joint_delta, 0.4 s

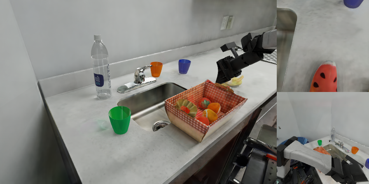R joints -42 118 92 -29 -31 -35, 412 -276 68, 70 7 -71, 7 -100 -3, 68. Camera 87 469 418, 69 -51 -50, -59 -81 1

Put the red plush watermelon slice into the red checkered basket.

R507527479565510512501
